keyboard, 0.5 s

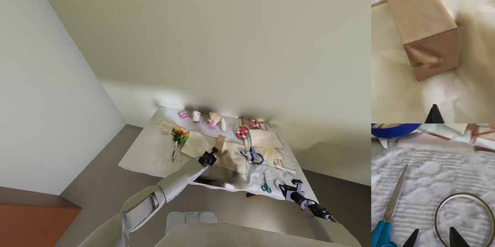R 679 834 152, 6 68 73, 100 0 -8, 27. L 231 846 377, 57 65 51, 67 0 -74, 0. Base. Camera 909, 0 75 66, 100 0 0

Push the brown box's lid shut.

R> a1 r4 s5
